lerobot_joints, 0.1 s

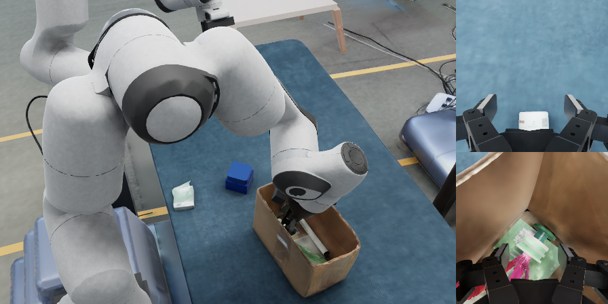R joints 9 14 -4 -138 27 135 155, 429 -161 67, -24 28 -93, 61 79 8, 55. L joints 44 16 -11 -127 -27 127 89, 454 450 112, 5 -45 -89, -99 -13 1, 75. Camera 111 -695 965, 21 65 -73, 95 -31 0
{"right_j1.pos": 9.3, "right_j2.pos": 13.9, "right_j3.pos": -4.1, "right_j4.pos": -137.8, "right_j5.pos": 27.3, "right_j6.pos": 135.4, "right_j7.pos": 154.6, "right_grip.pos": 65, "left_j1.pos": 44.0, "left_j2.pos": 15.9, "left_j3.pos": -11.5, "left_j4.pos": -127.5, "left_j5.pos": -26.7, "left_j6.pos": 127.2, "left_j7.pos": 89.3, "left_grip.pos": 88}

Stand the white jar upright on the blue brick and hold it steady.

{"right_j1.pos": 11.8, "right_j2.pos": 17.6, "right_j3.pos": -5.6, "right_j4.pos": -136.0, "right_j5.pos": 28.0, "right_j6.pos": 137.0, "right_j7.pos": 155.8, "right_grip.pos": 65, "left_j1.pos": 43.6, "left_j2.pos": 16.4, "left_j3.pos": -10.9, "left_j4.pos": -126.4, "left_j5.pos": -24.1, "left_j6.pos": 127.3, "left_j7.pos": 89.3, "left_grip.pos": 89}
